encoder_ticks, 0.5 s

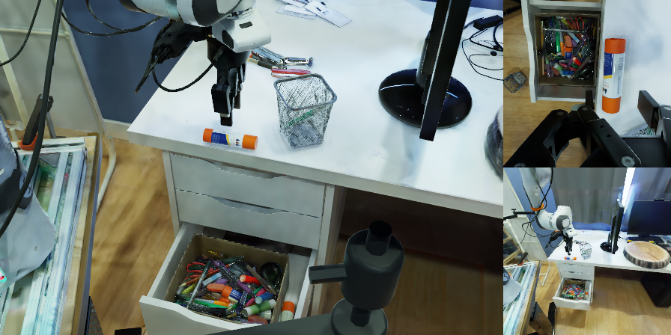R joints 27 21 11 -145 -17 164 75, 340 289 84, 0 -2 -100, 35 93 -2, 51. Camera 280 -536 708, 9 73 -68, 99 -12 0
2355,2283,2169,400,1857,3914,2901,51

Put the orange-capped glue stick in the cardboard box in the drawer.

2421,2422,2096,447,1819,4021,2937,52
